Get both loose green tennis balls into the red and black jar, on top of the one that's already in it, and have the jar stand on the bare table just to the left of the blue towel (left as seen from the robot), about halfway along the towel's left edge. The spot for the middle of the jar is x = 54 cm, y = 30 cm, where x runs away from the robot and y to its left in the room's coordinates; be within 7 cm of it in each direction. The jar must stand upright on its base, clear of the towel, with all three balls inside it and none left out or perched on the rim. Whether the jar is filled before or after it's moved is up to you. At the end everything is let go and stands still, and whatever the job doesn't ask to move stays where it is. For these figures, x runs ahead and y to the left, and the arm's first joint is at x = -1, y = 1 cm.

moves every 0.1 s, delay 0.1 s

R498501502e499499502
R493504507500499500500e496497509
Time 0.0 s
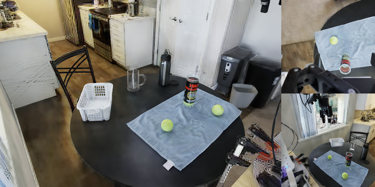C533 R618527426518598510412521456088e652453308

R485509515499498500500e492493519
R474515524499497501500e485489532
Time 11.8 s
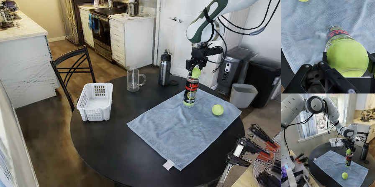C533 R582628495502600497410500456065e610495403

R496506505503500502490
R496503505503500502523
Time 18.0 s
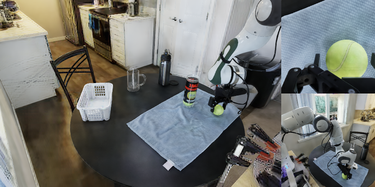C533 R622680474501599487407496463087e625521414

R500502500501500500460
R500501499500500500460
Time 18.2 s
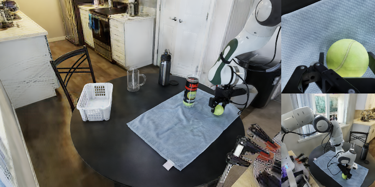C533 R622681474501599488407497463066e625522414

R500485500500500500460
R499471501501500500460
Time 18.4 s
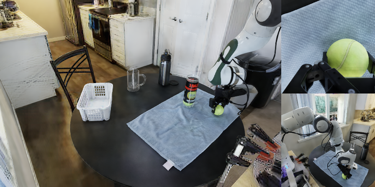C533 R622681474501599488407497463065e625521414

R497448503501500500460
R495427502501500500460
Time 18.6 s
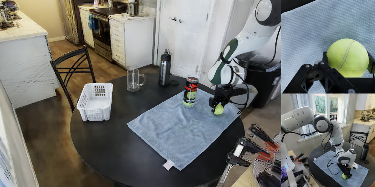C533 R622679476501599490407497463065e625520414

R491412501501500500490
R492428493
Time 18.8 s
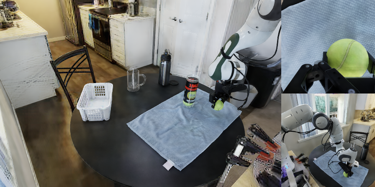C533 R621671479500600492407497463065e625514413

R489426489498500499490
R484426488498500499490
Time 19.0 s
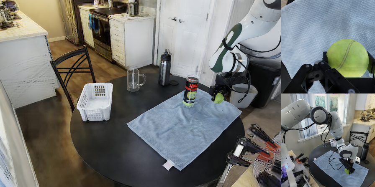C533 R619659482500600495407498463065e625505411

R479420492499500499490
R472416497500501498490
